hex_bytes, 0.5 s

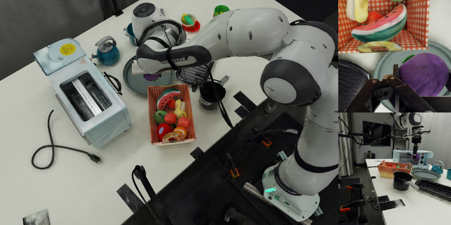R -77 891 625, 1 100 2, -100 1 -3, 62. Camera 1059, -1 89 45, 100 1 0

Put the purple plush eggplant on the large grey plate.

75C8649548007FF804BEA
